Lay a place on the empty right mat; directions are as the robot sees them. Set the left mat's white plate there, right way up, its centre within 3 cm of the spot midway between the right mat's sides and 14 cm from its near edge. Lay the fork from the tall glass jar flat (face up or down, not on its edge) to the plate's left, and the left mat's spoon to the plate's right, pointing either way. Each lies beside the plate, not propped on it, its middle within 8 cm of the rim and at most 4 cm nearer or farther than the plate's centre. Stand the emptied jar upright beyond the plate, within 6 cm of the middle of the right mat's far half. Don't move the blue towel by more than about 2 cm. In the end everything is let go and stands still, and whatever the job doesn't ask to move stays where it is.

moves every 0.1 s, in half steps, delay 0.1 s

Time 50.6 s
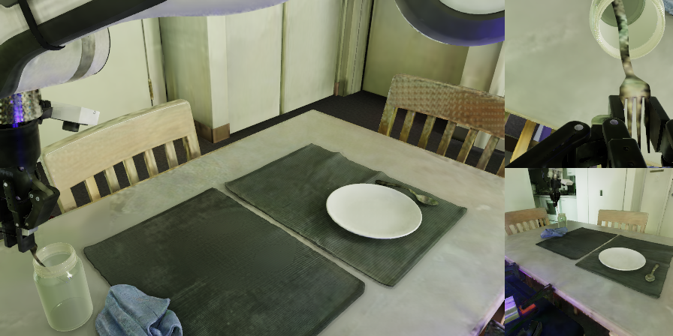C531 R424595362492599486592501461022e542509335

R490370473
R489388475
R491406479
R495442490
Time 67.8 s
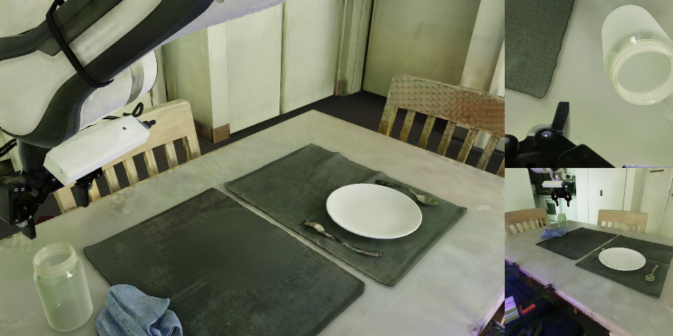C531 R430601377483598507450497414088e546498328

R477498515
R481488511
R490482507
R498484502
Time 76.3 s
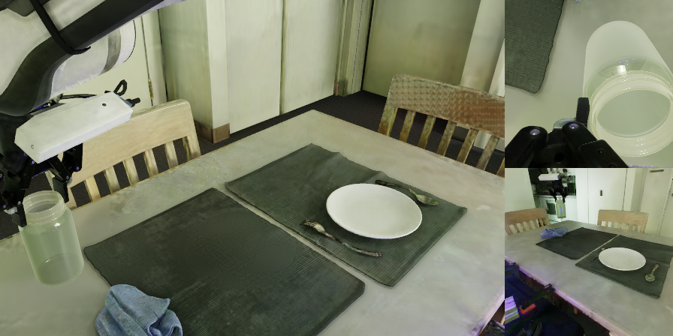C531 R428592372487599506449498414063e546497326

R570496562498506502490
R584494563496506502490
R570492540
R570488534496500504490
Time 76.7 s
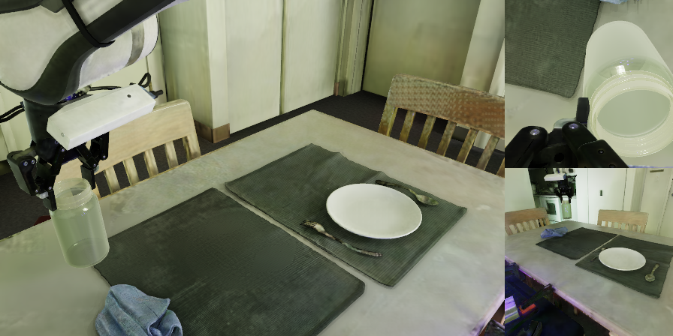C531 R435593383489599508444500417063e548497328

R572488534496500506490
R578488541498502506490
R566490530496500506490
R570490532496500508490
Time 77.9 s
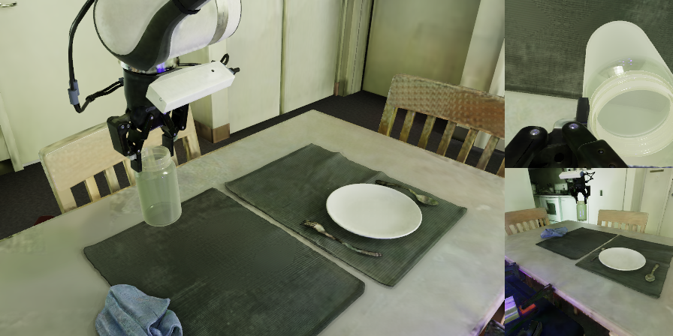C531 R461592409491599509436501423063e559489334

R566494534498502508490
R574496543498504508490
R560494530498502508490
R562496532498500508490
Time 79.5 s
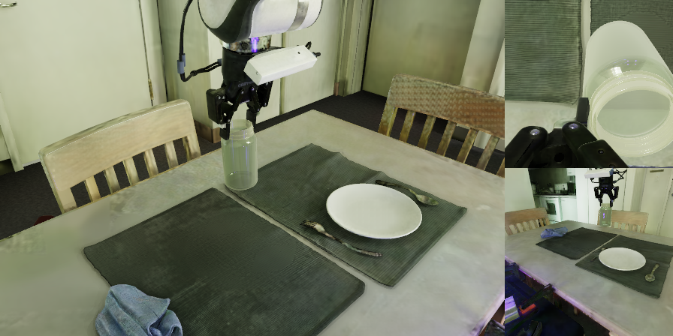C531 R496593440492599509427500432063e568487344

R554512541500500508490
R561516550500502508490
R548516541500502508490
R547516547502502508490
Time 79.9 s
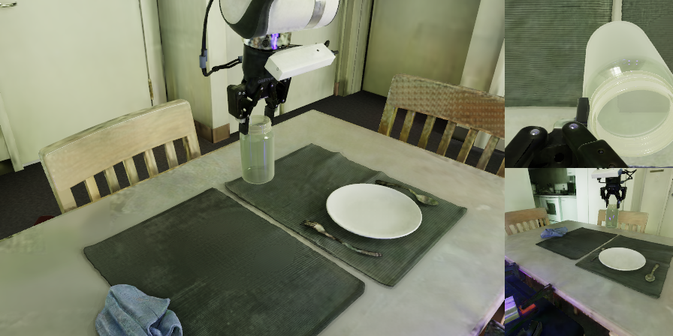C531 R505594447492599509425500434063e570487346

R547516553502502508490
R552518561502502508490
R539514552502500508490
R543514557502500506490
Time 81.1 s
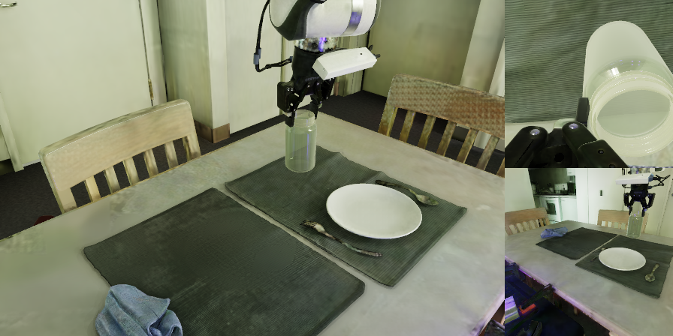C531 R529601470493599511418500442063e574495358

R513544523498500506490
R503548514500500506490
R499546514500500508490
R499538516502498508490
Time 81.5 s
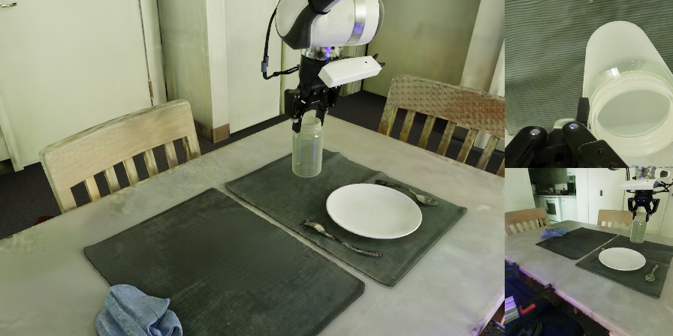C531 R533607472493599510417500444063e574498361

R501528516502498508490
R499522514504498508490
R497520512504498508490
R495520510504498508490
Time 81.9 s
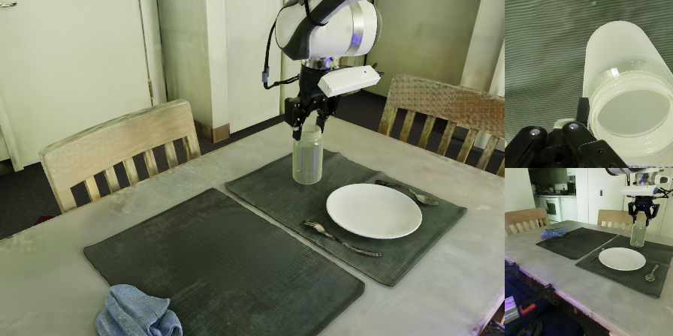C531 R533612473494599509417500445063e573501363

R496518508502496508490
R496518508502496508490
R496516508502496508490
R496512508504496508490
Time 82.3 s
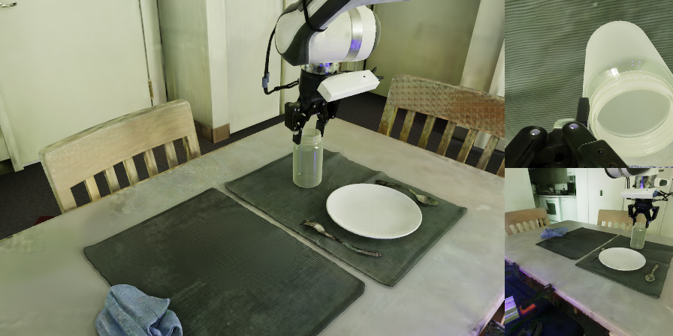C531 R533614473494599509417500445063e573502363

R496508508503496510490
R496504508503498510490
R496504506501498510490
R496504506502496508490
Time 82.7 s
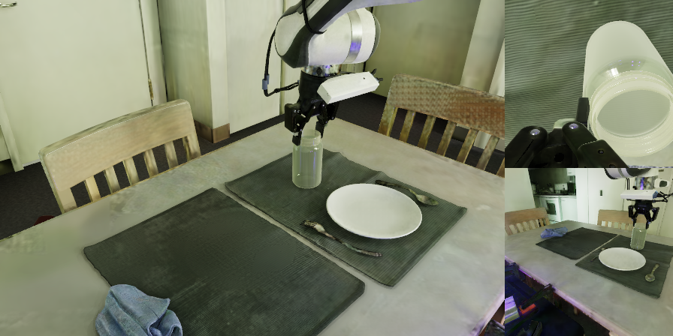C531 R533615474494599510417500445063e573502364

R496504504502496508490
R498504504502498506490
hold
hold
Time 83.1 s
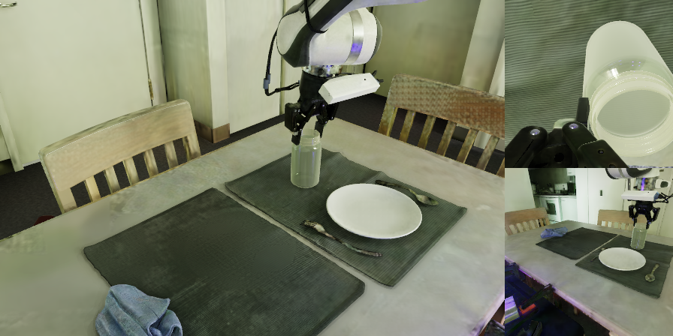C531 R533615475491599510417498444063e574503364

R498502496
R498502494
R500502494
R500502494
R502502494
R502502494
R502502494
R502502494500500500524
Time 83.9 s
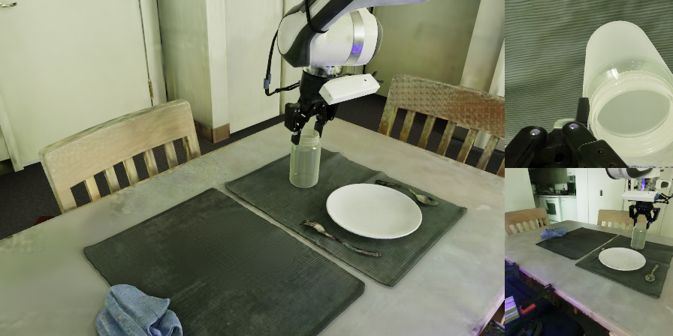C531 R533615475490599511417498444063e574503364

R502502494500500500524
R502502494500500500524
R500498496500500500518
R498494500500500500509
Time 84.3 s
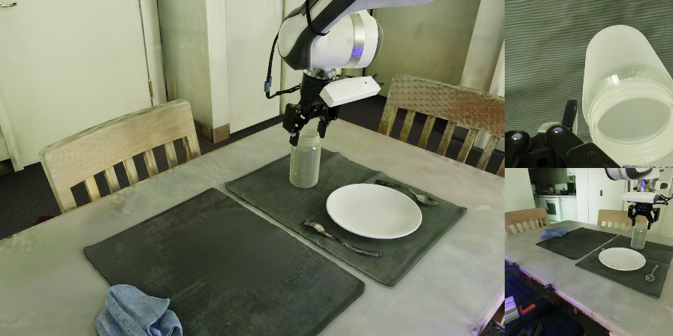C531 R533616474490599510417498444083e574503364

R498490502
R498490502
R498492502
R500496500
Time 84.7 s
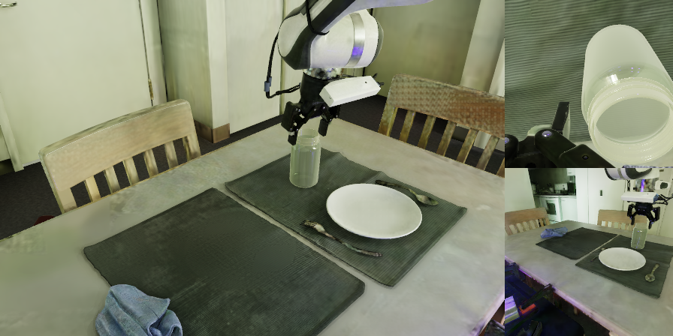C531 R533616474490599511417498444088e574502364

hold
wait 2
R502480498
R502460498
R508424493
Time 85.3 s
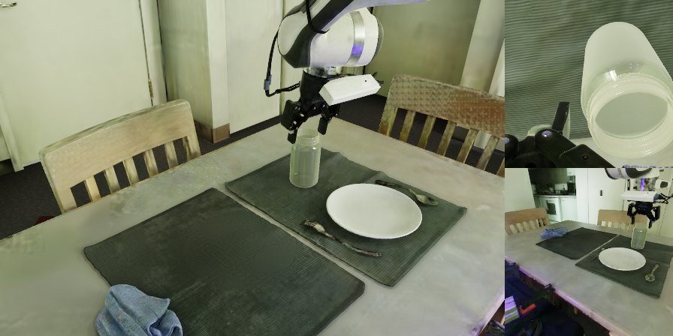C531 R533615474490599511417498444088e574502364

R515398485
R526382476
R534378464
R538396460
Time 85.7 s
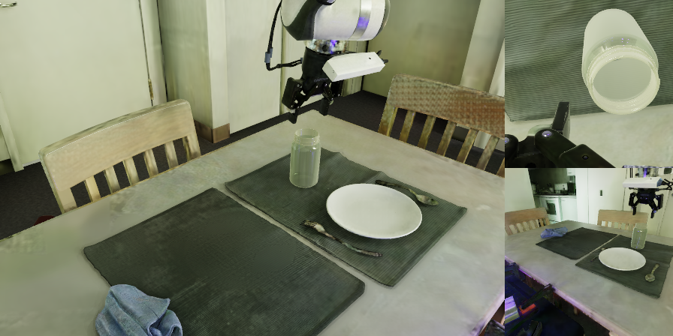C531 R533601474488599512417496444088e577496360

R541418458496500494500
R532454466496500494500
R524480475498500494500
R517498485498500494500
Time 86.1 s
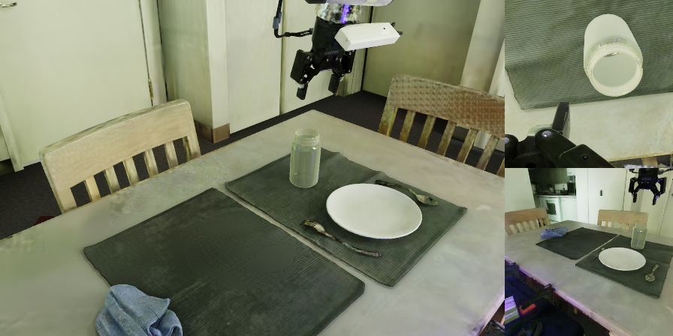C531 R536588471487599511418495444088e580489354

R515506491498500494500
R514506495500500494500
R512502497500500494500
R510500499
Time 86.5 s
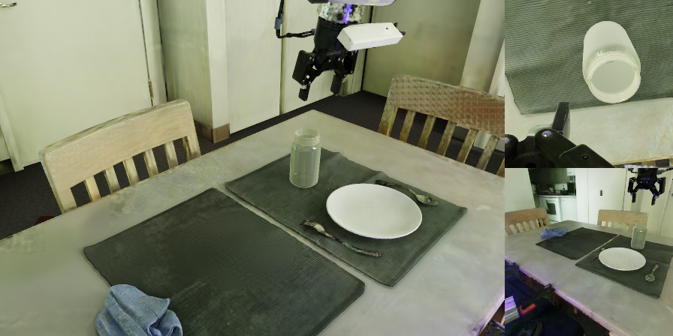C531 R537588469488599510418496443088e581488353

R506496500
R502496500
hold
hold
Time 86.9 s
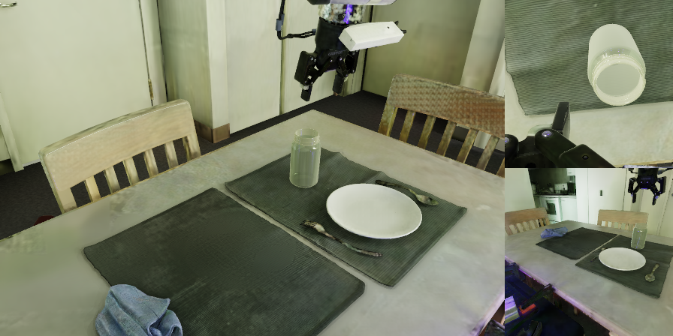C531 R538588469489599511418497443088e581487353

hold
hold
hold
hold
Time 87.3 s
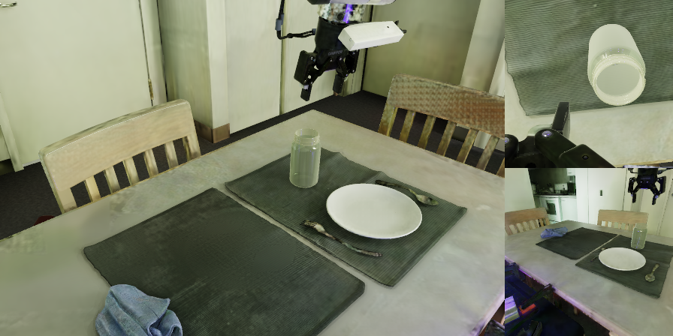C531 R538588469490599511417497444088e581487353

hold
hold
hold
hold
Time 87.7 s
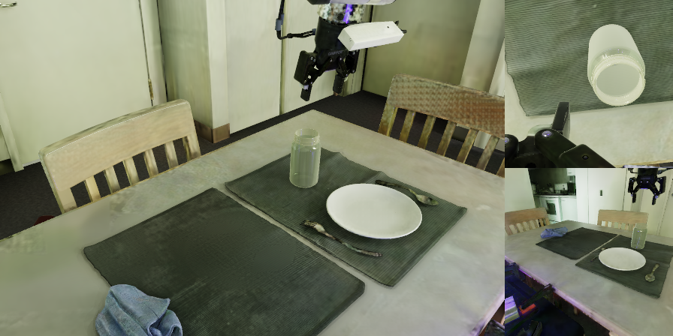C531 R538588469490599511417497444088e581487353

hold
hold
hold
hold
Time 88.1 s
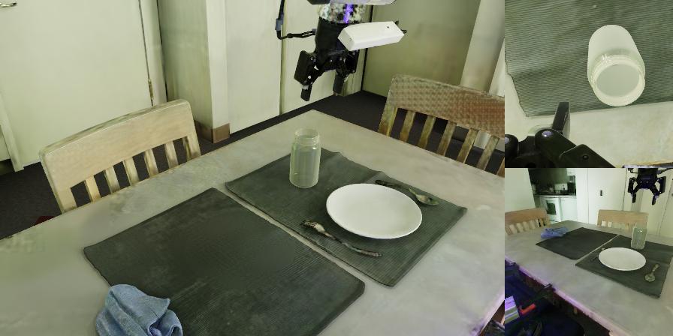C531 R538588469490599510417497444088e581487353

hold
hold
hold
hold
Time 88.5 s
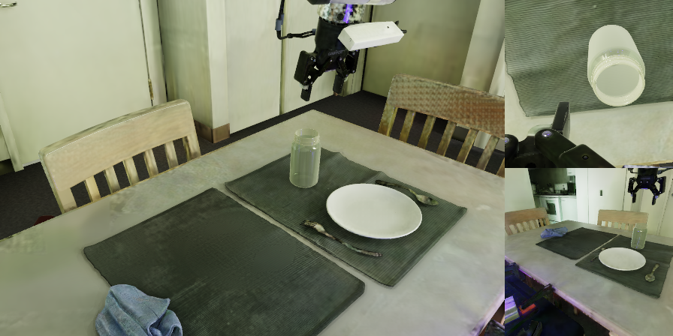C531 R538588469490599510417497444088e581487353

done
